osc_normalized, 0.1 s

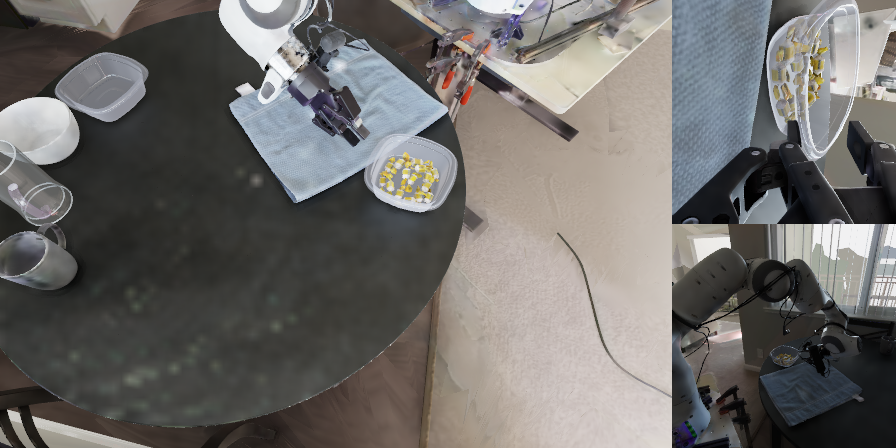R 604 117 87, -20 84 -51, -11 50 86, 40. Camera 973 466 695, -30 -34 -89, -75 66 0

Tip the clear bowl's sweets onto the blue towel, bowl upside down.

[-0.008, 0.029, -0.020, 0.016, 0.007, 0.004, 0.10]
